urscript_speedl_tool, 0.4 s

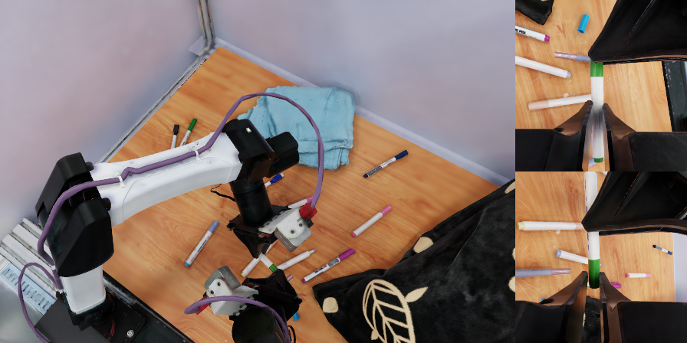R 28 640 89, -13 55 83, 54 -66 52, 11. L 0 642 134, 29 67 -68, -69 -34 -64, 12. Camera 772, -1 90 43, 100 1 0

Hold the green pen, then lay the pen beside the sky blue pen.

speedl(in_tool([-0.021, -0.001, -0.020, 0.00, -0.01, 0.00]), a=5) # right
rq_move(255) # right
speedl(in_tool([-0.020, 0.001, -0.019, 0.00, -0.01, 0.00]), a=5) # left
rq_move(255) # left
